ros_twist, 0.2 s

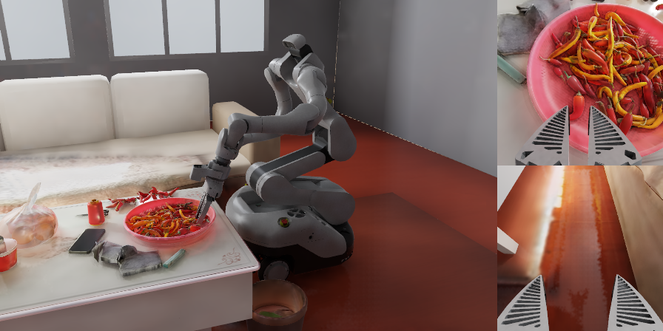R 435 -228 -185, 51 0 -86, 2 -100 2, 119. L 593 408 61, 37 -5 -93, -15 -99 0, 35. Base. Camera 948 1907 836, -33 -88 -34, -94 35 0

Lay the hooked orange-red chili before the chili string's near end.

right_twist: {linear: {x: 0.000, y: 0.000, z: 0.000}, angular: {x: 0.00, y: 0.00, z: 0.00}}
right_gripper: {position: 0.119}
left_twist: {linear: {x: 0.008, y: 0.008, z: -0.042}, angular: {x: 0.01, y: 0.01, z: -0.02}}
left_gripper: {position: 0.036}
cmd_vel: {linear: {x: 0.000, y: 0.000}, angular: {z: 0.00}}
